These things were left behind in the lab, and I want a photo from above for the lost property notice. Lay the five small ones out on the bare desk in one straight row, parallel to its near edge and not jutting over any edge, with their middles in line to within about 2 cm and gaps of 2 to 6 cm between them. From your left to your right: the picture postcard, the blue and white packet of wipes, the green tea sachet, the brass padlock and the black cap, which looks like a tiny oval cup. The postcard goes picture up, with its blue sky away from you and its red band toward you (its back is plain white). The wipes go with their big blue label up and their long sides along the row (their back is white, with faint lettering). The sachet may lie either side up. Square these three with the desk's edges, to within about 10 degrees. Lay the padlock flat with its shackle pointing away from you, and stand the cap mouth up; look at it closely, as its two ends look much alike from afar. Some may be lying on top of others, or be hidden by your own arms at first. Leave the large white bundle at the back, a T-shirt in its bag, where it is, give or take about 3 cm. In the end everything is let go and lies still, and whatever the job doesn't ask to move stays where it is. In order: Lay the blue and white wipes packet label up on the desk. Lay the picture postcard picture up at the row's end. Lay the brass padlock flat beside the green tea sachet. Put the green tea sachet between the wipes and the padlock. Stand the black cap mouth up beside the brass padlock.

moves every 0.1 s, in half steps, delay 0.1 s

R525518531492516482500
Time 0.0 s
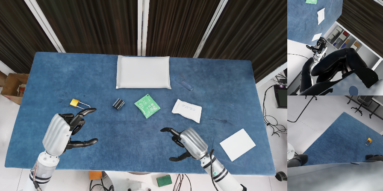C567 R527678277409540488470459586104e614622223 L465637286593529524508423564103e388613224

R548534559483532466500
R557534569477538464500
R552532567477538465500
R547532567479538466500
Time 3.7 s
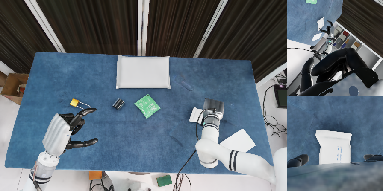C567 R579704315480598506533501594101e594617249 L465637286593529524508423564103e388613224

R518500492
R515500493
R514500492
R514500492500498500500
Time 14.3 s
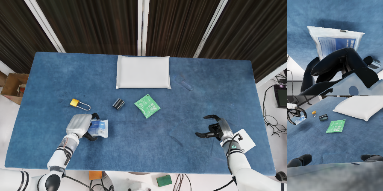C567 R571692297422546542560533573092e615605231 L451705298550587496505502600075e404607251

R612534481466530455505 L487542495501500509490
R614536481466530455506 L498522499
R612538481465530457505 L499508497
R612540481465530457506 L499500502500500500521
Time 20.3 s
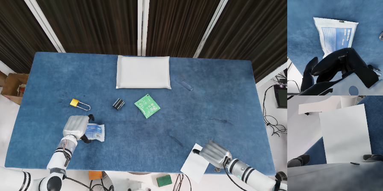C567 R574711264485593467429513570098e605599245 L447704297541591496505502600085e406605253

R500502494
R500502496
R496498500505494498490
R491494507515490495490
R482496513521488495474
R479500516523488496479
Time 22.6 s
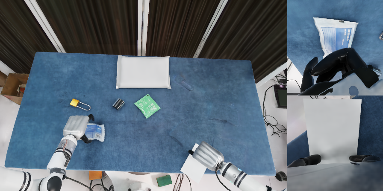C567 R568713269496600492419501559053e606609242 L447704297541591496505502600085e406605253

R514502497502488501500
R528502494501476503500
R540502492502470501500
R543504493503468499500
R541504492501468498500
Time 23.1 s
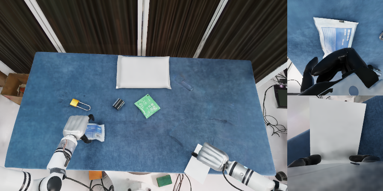C567 R573713268494600492411499545053e606610241 L447704297541591496505502600085e406605253

R541504492501468496500
R526504493501480496500
R523504491501484498500
R524502488497482501500
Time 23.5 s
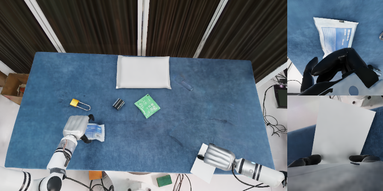C567 R578713267497600492404499529053e606613240 L447704297541591496505502600085e406605253

R526504488498480499500
R516504491501486498500
R512504492500488500500
R515504489498488499500
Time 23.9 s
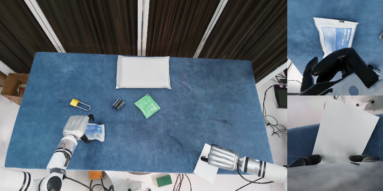C567 R582713266497600492402499519053e607616238 L447704297541591496505502600085e406605253

R518504487499486497500
R519504488498486499500
R515504489498486499500
R509504488498492499500
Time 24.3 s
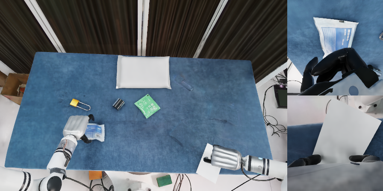C567 R584713266498600492401499511053e607620236 L447704297541591496505502600085e406605253

R504504489
R504504491
R504504491
R504504491
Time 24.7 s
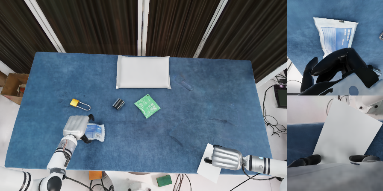C567 R585713266498600492400499509053e607622235 L447704297541591496505502600085e406605253

R504504491
R504504491
R504504491
R500504483498494499500
R497504475498490499500
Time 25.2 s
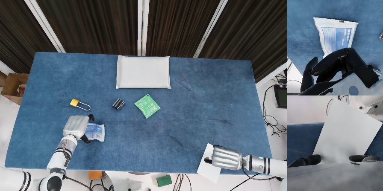C567 R585713266498600493400499509053e607622235 L447704297541591496505502600085e406605253

R493504467496488499500
R491504462494486500500
R496502471494490500500
R497502475496492500500
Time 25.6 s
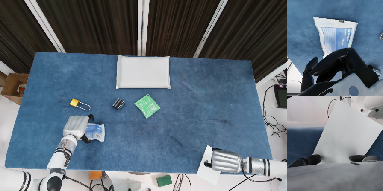C567 R584713263499600493400499502053e607622236 L447704297541591496505502600085e406605253

R495504474496490499500
R495504474496490499500
R495502473496490500500
R496502471496490500500
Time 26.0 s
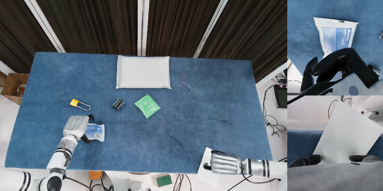C567 R583713261500600493400500497053e606621236 L447704297541591496505502600085e406605253

R495504473496490500500
R497504480496494500500
R498502484
R499502485
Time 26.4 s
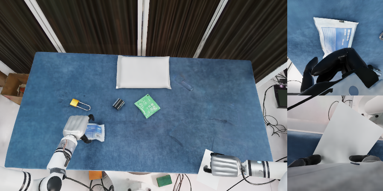C567 R582713259500600493400500494053e606622236 L447704297541591496505502600085e406605253

R501504485
R501504487
R501502487
R501502487
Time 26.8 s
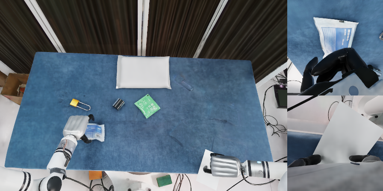C567 R582713258500600493400499493053e606622236 L447704297541591496505502600085e406605253

R502504490
R504504491
R503502493
R503502493
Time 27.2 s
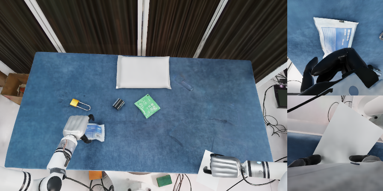C567 R582713258500600493400499493053e606622236 L447704297541591496505502600085e406605253

R503502493
R502502494
R502502494
R501498498
R500492500
R495478496496504499509
R492462493496510500509
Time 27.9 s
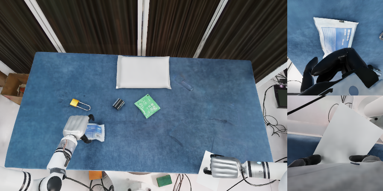C567 R582713257500600491400500493053e606621237 L447704297541591496505502600085e406605253

R483470477491528501519
R477490464489540502518
R471498453484546502525
R469498458486546503519
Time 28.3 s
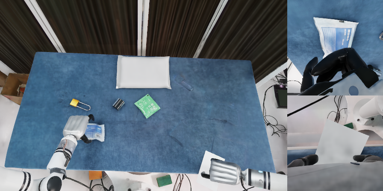C567 R578709250498599484401500512070e608610240 L447704297541591496505502600085e406605253

R470500454486546503525
R472502455486546503518
R482498474490530503510
R493496497497512503500
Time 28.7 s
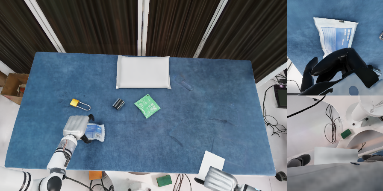C567 R573710241492597476408502540096e611608237 L447704297541591496505502600085e406605253

R501496513
R500496511
R499496508
R501496509
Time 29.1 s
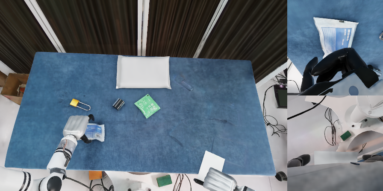C567 R573710240490596475409502542096e611608236 L447704297541591496505502600085e406605253

R502498507
R500498504
hold
hold
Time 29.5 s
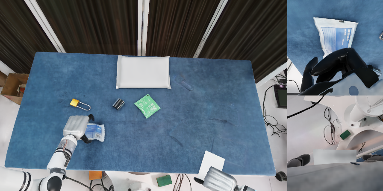C567 R573710241490596476410502543096e612608236 L447704297541591496505502600085e406605253

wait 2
R493508485
R485514466
R484524464
R488528474
R499522497
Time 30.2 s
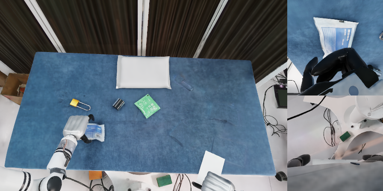C567 R571713236490597476410501543096e612611234 L447704297541591496505502600085e406605253

R506512511
R509504521
R507502520
R504500517
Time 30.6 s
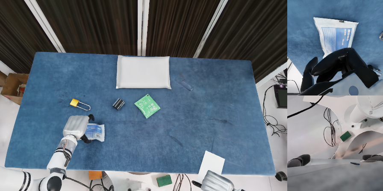C567 R572715238490596475410502544097e612613234 L447704297541591496505502600085e406605253

R505500515
R506500513
R507500515
R504500512
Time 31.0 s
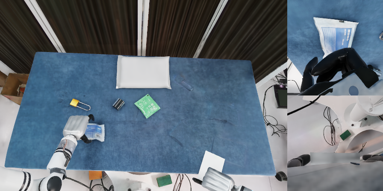C567 R573715241490596475410501544097e611612235 L447704297541591496505502600085e406605253

R502500507
hold
hold
hold
R500500500500500500460
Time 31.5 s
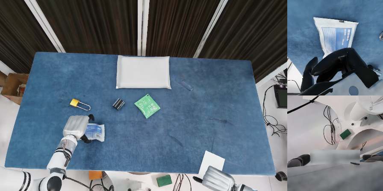C567 R573715242490596476410501543097e611612235 L447704297541591496505502600085e406605253

R500500500500500500460
R500500500500500500460
R500500500500500500460
R500500500500500500460
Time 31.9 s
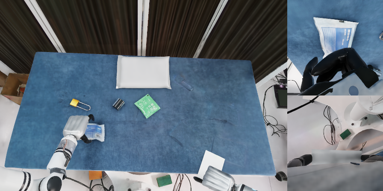C567 R573715242490596476410501543089e611612235 L447704297541591496505502600085e406605253

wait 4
R500492500
R500484500
R499474504
R500468506
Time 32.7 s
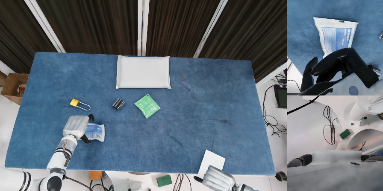C567 R573713242490596476410501544089e611610236 L447704297541591496505502600085e406605253

R486462536492500505490
R474458563485502511490
R466456583484502513490
R467458582484502515490
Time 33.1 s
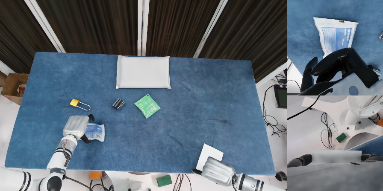C567 R569705250483593468411499545089e607603242 L447704297541591496505502600085e406605253

R460456577480504520490 L510474497509514505500
R452452570474504522490 L520448497515530510500
R442446557468504527490 L524436498518538513506
R435442548464506531490 L523436500520538514506
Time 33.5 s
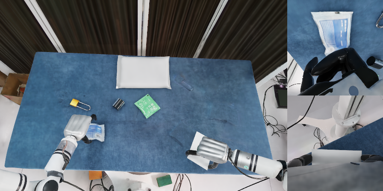C567 R560695265466581451414495551089e600598249 L450698296537593497519496598086e405601253

R433444536463506535490 L524436498521538512506
R431448529463506535490 L524436498519538512505
R431450525461506534490 L522436500518538513506
R431448525460508536490 L522436498520538514505
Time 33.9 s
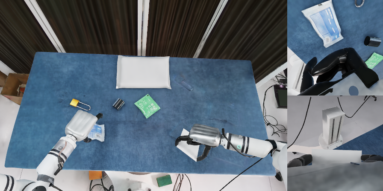C567 R546683272445551434420490559089e595602252 L455685296528596501545486588090e405592252

R431448525460508536490 L522436498520538514505
R431448523460508536490 L522436498520538514505
R429448522460508536490 L524436498520538514506
R429448522460510536490 L524438498518538513505
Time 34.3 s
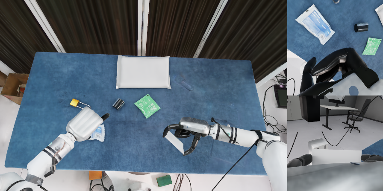C567 R532671277431513428427489568089e591609253 L461672295520598508569480570094e405580250

R429448522459510536490 L522436498518538513505
R429448522459508536490 L520436499522538515505
R429450522459508536490 L510462502514522509500
R428448522459510536490 L501488503505506504500
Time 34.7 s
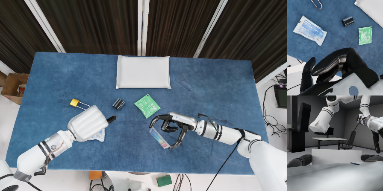C567 R518660282428473436435493575089e586614254 L466661294515598516585479548096e407570247

R428448522457510535490 L497500503
R428446520456510537490
R455470511474506522490
R483492500491500507490
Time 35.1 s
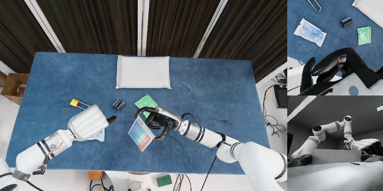C567 R505649287435440453441500581089e581617256 L466660294514598517586479547096e408568247

hold
hold
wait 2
R499508515501518496490 L512502502486490482500
R498512527502536494490 L526504506471482463500
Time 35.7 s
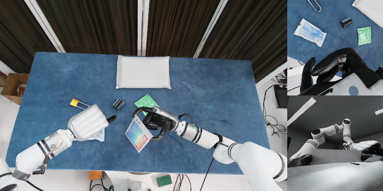C567 R503649287435439455443501582089e580617256 L466660295517598515585478548096e408569247

R502512535497544497490 L531508510467478457500
R502512535496544499490 L531508510467478457500
R502512535498544499490 L531508508465476457500
R501512532498542499490 L531508508465476457500
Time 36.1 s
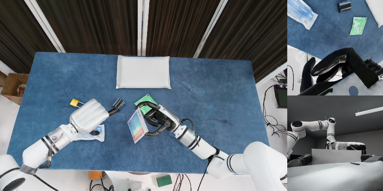C567 R503652295422443475470500595089e583617255 L472661296545589496567469567097e407575250

R499512532497542501490 L533508508467478457500
R499510532497544501490 L531510510467478457500
R498506516497526501490 L531510508465476457500
R499500502497506503490 L531510508465476457500
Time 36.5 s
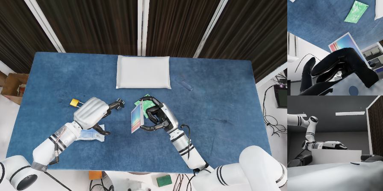C567 R503654301417445499498500600089e582623252 L479662298571569486545471584097e406584252

L533508508465476457500
L531508508465476457500
L532508506465476457500
L532510506465476457500
